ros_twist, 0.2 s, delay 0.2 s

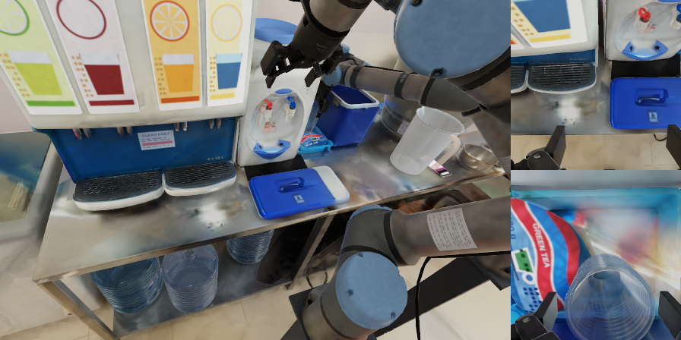R 832 -80 149, 0 11 -99, 100 0 0, 87. L 371 360 537, 48 1 -88, 0 -100 -1, 87. Camera -79 616 765, 65 -31 -69, -32 -94 12

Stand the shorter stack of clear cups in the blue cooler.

right_twist: {linear: {x: 0.002, y: 0.000, z: 0.001}, angular: {x: 0.00, y: 0.00, z: 0.00}}
right_gripper: {position: 0.047}
left_twist: {linear: {x: 0.000, y: 0.000, z: 0.000}, angular: {x: 0.00, y: 0.00, z: 0.00}}
left_gripper: {position: 0.088}
